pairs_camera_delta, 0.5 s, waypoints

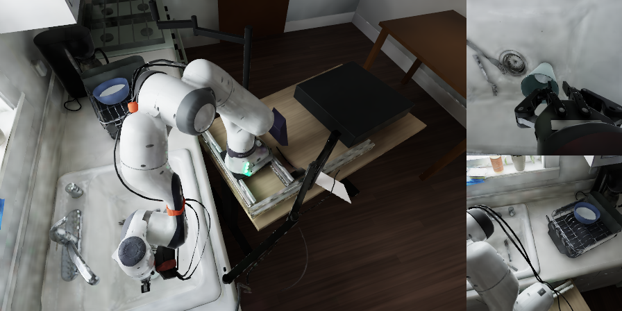R -316 436 905, -18 57 80, 26 81 -52, 36. Camera 922, 0 -57 -82

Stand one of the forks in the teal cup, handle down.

position x=+9 y=-33 z=-37 rotation rx=+0.3 ry=-0.1 rz=-0.1 grip=-2
